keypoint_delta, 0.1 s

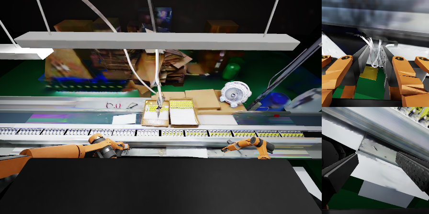R 557 954 295, -1 99 17, 91 -7 42, 73. L -343 1118 335, -14 98 17, 99 12 12, 25. Base. Camera 1143, 0 79 61, 100 -1 0

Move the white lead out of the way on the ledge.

R500500500 L501500499497499498506500500 B500500500
